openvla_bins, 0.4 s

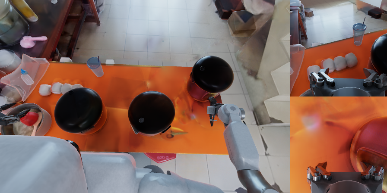R 451 66 926, 15 -4 99, -3 -100 -4, 88. L -644 54 678, 29 -47 83, 92 38 -11, 89. Camera 931, 2 -38 -92

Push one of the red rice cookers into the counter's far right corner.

129 128 129 126 128 128 255 128 128 128 128 128 128 255
